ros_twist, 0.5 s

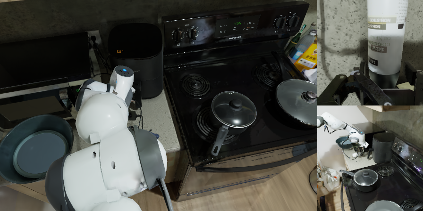R 698 74 33, 5 30 -95, 3 95 31, 66. Camera 139 -34 887, 56 -13 -82, -23 -97 0

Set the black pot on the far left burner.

twist: {linear: {x: -0.050, y: -0.098, z: 0.112}, angular: {x: -0.40, y: -0.01, z: 0.04}}
gripper: {position: 0.066}
